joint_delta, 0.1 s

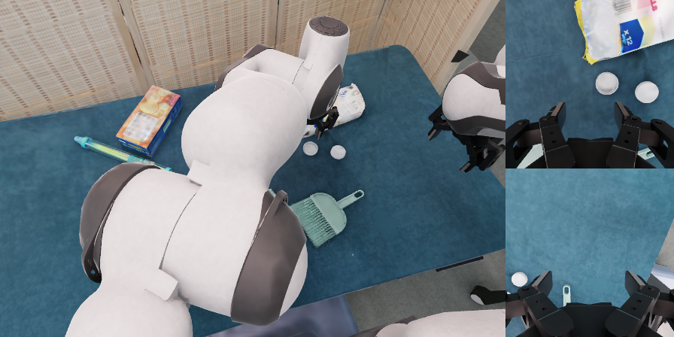R joints -16 -18 -18 -153 -8 135 6, 333 -472 201, 0 0 -100, -98 -19 0, 85. L joints -38 44 -5 -81 4 125 -76, 535 -241 98, -1 0 -100, -23 -97 0, 57. Camera 95 51 840, 46 -16 -87, -33 -95 0

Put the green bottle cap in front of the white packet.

R490485494489490496491501
